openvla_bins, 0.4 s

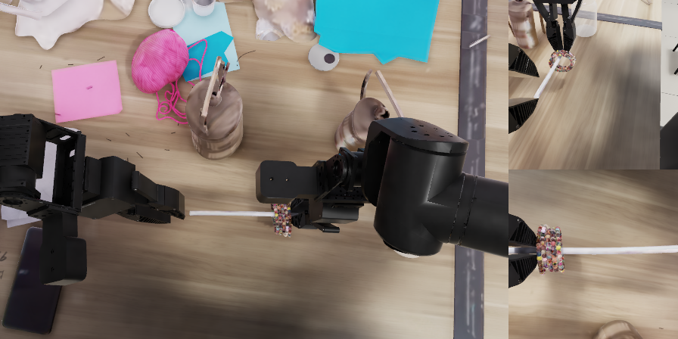R 72 69 914, -30 30 90, -5 -95 30, 7. L -116 57 813, 60 28 75, -80 26 54, 24. Camera 974, 0 -30 -96

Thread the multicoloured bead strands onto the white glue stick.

146 105 114 122 149 129 0 87 133 108 128 128 128 64
